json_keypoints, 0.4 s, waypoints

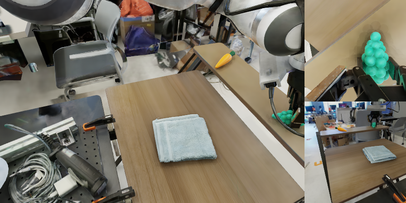R 827 -92 134, 17 -12 -98, 59 81 0, 43. Camera 364 -329 531, 20 70 -69, 96 -27 0
{"arm": {"points": [806.0, -77.0, 250.9, 807.9, -117.2, 133.6, 845.2, -66.4, 133.7]}}

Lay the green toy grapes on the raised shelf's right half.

{"arm": {"points": [805.7, -76.3, 255.4, 801.4, -125.3, 138.4, 850.1, -58.1, 137.9]}}
